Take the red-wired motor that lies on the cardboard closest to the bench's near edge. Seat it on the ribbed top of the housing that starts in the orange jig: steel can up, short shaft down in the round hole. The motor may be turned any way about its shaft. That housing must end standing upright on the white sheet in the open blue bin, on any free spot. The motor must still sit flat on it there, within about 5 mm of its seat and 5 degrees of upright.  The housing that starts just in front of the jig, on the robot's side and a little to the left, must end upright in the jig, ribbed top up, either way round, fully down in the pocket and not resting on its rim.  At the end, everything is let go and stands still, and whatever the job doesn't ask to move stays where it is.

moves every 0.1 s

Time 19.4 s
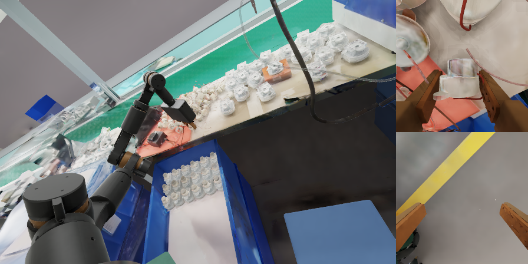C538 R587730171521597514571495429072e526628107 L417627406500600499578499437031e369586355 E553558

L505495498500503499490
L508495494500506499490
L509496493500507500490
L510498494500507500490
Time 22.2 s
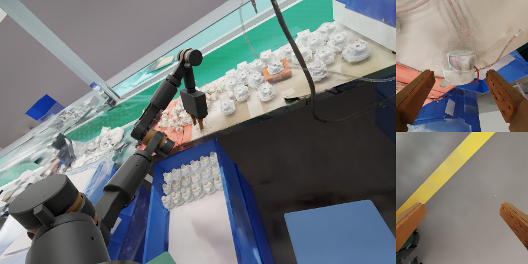C538 R587730171521597514571495429072e526628107 L427623398464589472559499419046e402579364 E553558

L503493501491500513500
L503493501490500513500
L503495500495500507500
L503497500
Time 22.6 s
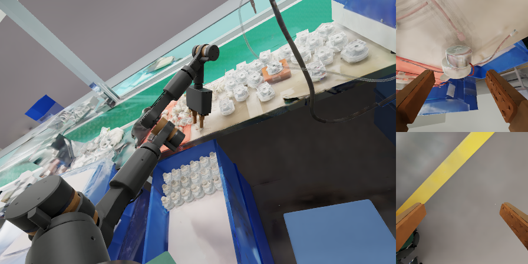C538 R587730171521597514571495429072e526628107 L428621398451580464559499419046e415575365 E553559

hold
hold
hold
L498505501499498500500
L496510501
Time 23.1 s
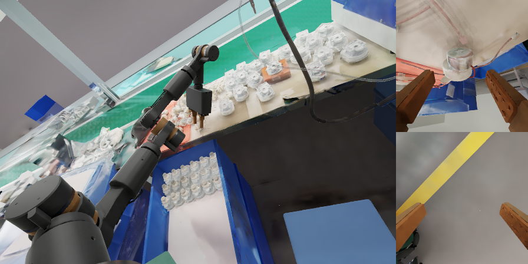C538 R587730171521597514571495429072e526628107 L427622399452579463560499420046e415575365 E553559

L496511500500497500500
L497511500500497500500
L498507500
L499505500
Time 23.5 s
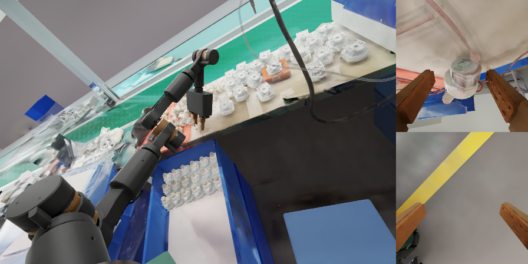C538 R587730171521597514571495429072e526628107 L426626399453580461562499422046e415576365 E553559

L500505500
L499502500500500500476
L499500500500500500476
L500500500500500500485
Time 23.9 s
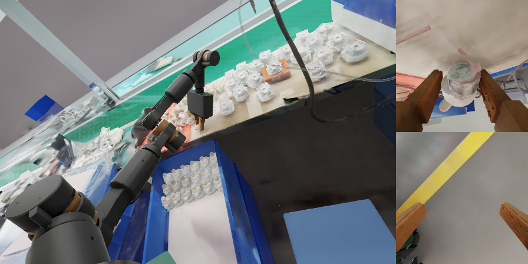C538 R587730171521597514571495429072e526628107 L427627399453580461562499422031e415576365 E553559

L500500500500500500492
L500500500499500500492
L500500500500500500492
L500495500
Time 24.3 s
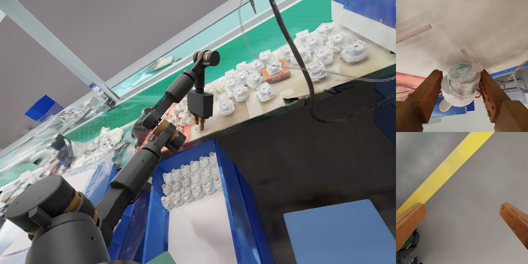C538 R587730171521597514571495429072e526628107 L426627399453579461563499422031e416576365 E553559

L499490500
L500489500
L501490501
L500490501
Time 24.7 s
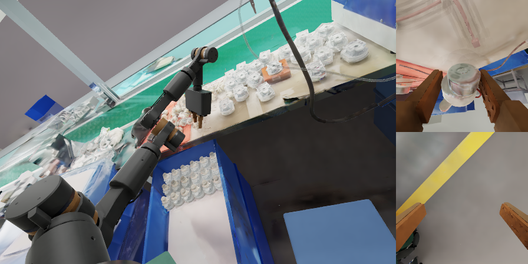C538 R587730171521597514571495429072e526628107 L426623399453579462562499422031e415575365 E553559

L500489500
L500490500
L500490500
L500494500
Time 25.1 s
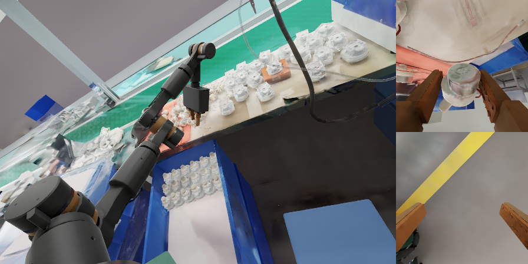C538 R587730171521597514571495429072e526628107 L426619399453579462562499422031e415573366 E553559

hold
hold
hold
L504498503502500501490e504499500
L515493509510502503490e511499499
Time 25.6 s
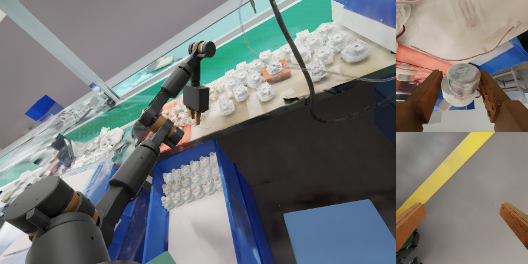C538 R587730171521597514571495429072e526628107 L427618399453580462562500422031e415573366 E553559

L529487516519505505490e518500497
L543479521527507505490e525499496
L552472521531507503490e528498494
L557467518532506500490e529498493
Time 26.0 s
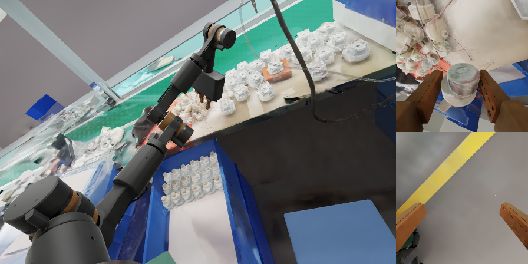C538 R587730171521597514571495429072e526628107 L446608409445584504555539426031e426573364 E553559

L554465512530505496490e525498493
L545469506524504495490e519498494
L527480503514502496490e512498496
L510493501505501499490e505499498
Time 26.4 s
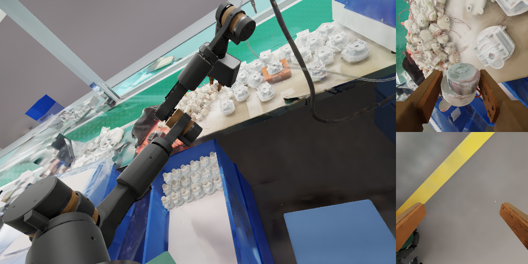C538 R587730171521597514571495429072e526628107 L462597411451581532554557438031e433572361 E553559

L502499500
hold
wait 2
L502500501501500499490e500501500
L506503505504499497490e501503498
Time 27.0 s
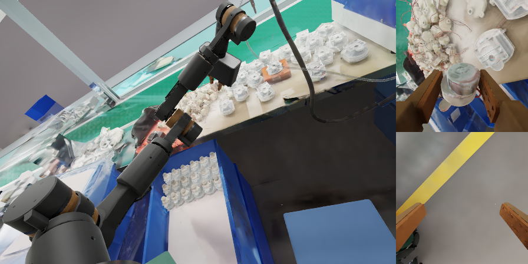C538 R587730171521597514571495429072e526628107 L463597412452581533555557440031e434572361 E553559

L511506510509497495490e503507496
L516509514513495493490e506511494
L520510519516494491490e508514492
L524511521518494489490e508516490
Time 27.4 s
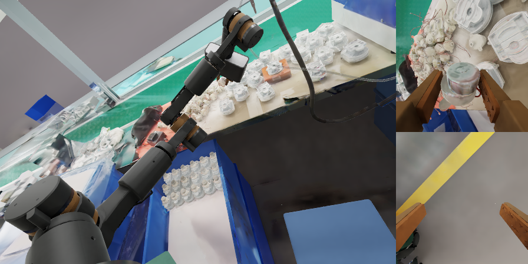C538 R587730171521597514571495429072e526628107 L469599419458579545565561455031e436576359 E553559

L527510523520494487490e509519488
L529509523521494486490e509521486
L532508521522495484490e509522484
L533506519522496483490e508524483
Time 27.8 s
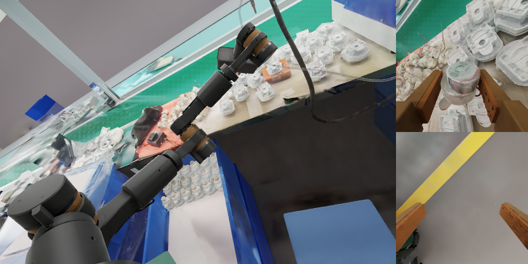C538 R587730171521597514571495429072e526628107 L485603431472566570584551485031e440586352 E553559

L533503517522497483490e508524481
L534502514521499483490e507524480
L535501509520501483490e506524479
L535501504518503483490e505523479
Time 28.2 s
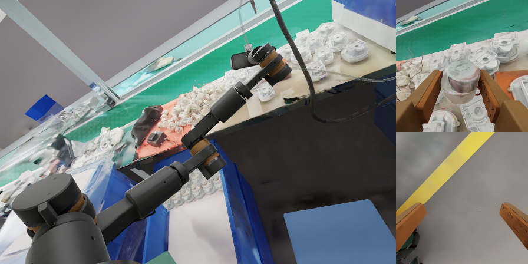C538 R587730171521597514571495429072e526628107 L500602437487546588596528499031e443596344 E553559

L534501499516504484490e504522478
L532501495514505486490e504520479
L531503492512506488490e503518480
L528503490510506489490e502516482
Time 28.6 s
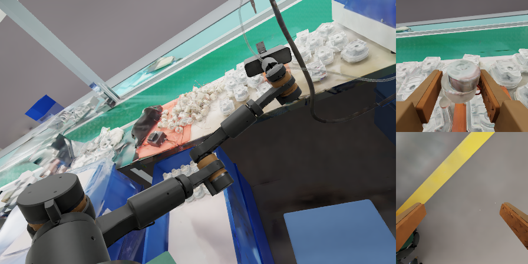C538 R587730171521597514571495429072e526628107 L514602435503527596600506495031e445604335 E553559

L524503490508506491490e501513484
L520503490506505493490e501510487
L514503492503504495490e501507491
L508502495501503498490e500504494
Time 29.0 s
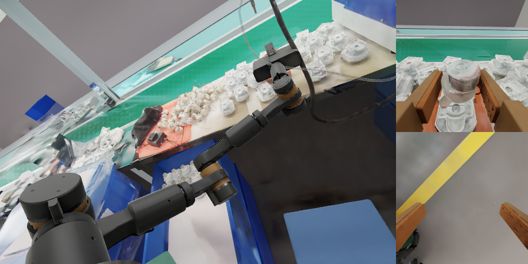C538 R587730171521597514571495429072e526628107 L522603431512520597599498489031e445608330 E553559

L502501498e500501498
hold
hold
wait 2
L500507500e500501498
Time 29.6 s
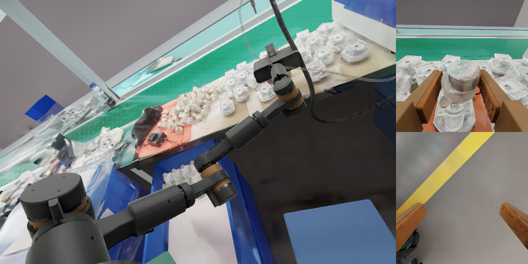C538 R587730171521597514571495429072e526628107 L522603431512519597599497488031e445609330 E553559

L500519498e499505494
L500521497e499506493
L500511499e500503496
hold
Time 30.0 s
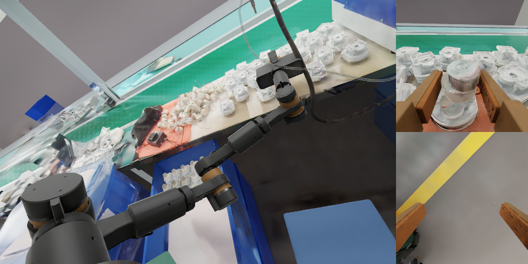C538 R587730171521597514571495429072e526628107 L522610430512520597599498488031e445611328 E553559

hold
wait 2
L500502500499500501490e501500499
L499507500499500502490e502501497
L500508499499500502490e501501497
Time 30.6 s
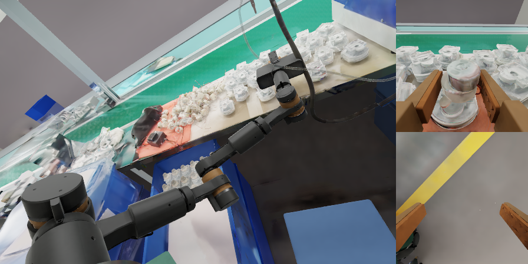C538 R587730171521597514571495429072e526628107 L522611430512520597599499488031e445611327 E553559

L500504499e501500499
hold
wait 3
L500501501e500500499
L499501501500500499490e501501498
